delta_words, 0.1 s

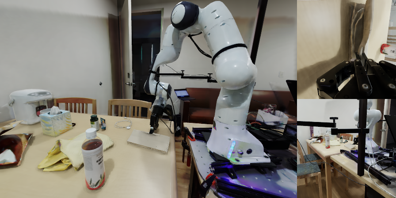R 23 350 622, -29 64 -71, -26 -77 -58, 9. Camera 390, 0 23 97, 100 -1 0

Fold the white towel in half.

R right 2 away 4 tipaway 2 close 9
